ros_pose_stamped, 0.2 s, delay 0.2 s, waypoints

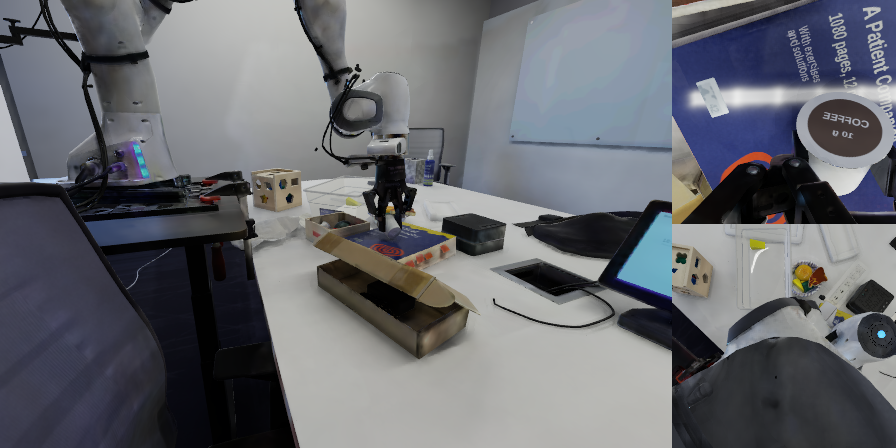R 537 -204 79, 0 -10 -99, 100 -1 0, 41. Camera 143 -812 315, 36 88 -31, 93 -38 0
pose: {position: {x: 0.5369, y: -0.2037, z: 0.0787}, orientation: {x: 0.710, y: 0.702, z: -0.036, w: 0.037}}
gripper: {position: 0.0414}

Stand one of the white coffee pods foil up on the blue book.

pose: {position: {x: 0.5351, y: -0.1999, z: 0.0947}, orientation: {x: 0.706, y: 0.704, z: 0.054, w: -0.053}}
gripper: {position: 0.0018}
